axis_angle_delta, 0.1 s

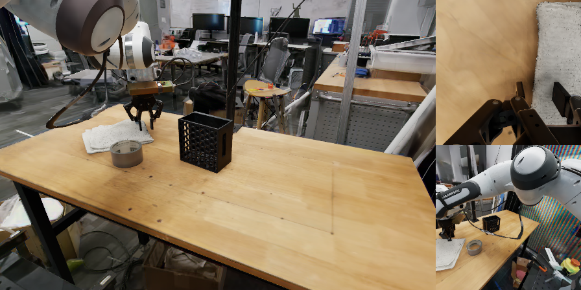R 715 237 24, -2 0 -100, -80 61 2, 37. Camera 49 -367 393, 81 38 -45, 44 -90 2

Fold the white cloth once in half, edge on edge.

position: 0.5 0.3 -1.1; rotation: 0.13 -0.99 0.06 1.2; gripper: 3.8
